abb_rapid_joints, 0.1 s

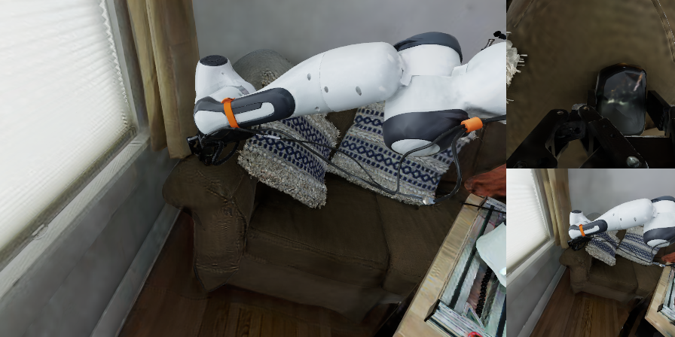R joints 40 79 -39 -48 36 128 27, 789 277 424, 23 -6 -97, 26 97 0, 51. Camera 166 685 932, 56 -57 -60, -68 -73 6
MoveAbsJ [39.6,78.8,-39.1,-47.9,36.0,128.4,26.5], vmax, fine, tool0;
g_MoveTo 50.5;

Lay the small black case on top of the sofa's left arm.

MoveAbsJ [39.4,79.0,-39.1,-47.4,36.0,128.4,26.6], vmax, fine, tool0;
g_MoveTo 10.2;
